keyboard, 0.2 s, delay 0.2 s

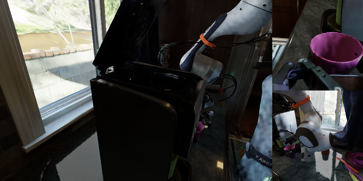R 213 360 450, -35 44 -83, -92 0 38, 72. Camera 446, 0 39 92, 100 0 0

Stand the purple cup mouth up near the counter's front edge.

> d1 f7 k1 j1 x40
